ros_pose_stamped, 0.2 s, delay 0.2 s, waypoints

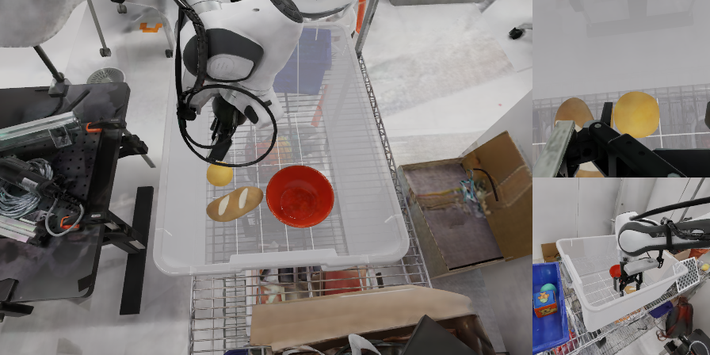R 605 26 135, -44 -8 -89, 3 99 -11, 84. Camera 719 -352 708, 1 45 -89, 100 -3 0
pose: {position: {x: 0.6046, y: 0.0263, z: 0.1351}, orientation: {x: -0.028, y: -0.973, z: 0.049, w: 0.225}}
gripper: {position: 0.0840}

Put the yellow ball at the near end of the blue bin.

pose: {position: {x: 0.6084, y: 0.0141, z: 0.1127}, orientation: {x: -0.012, y: -0.973, z: 0.056, w: 0.222}}
gripper: {position: 0.0839}
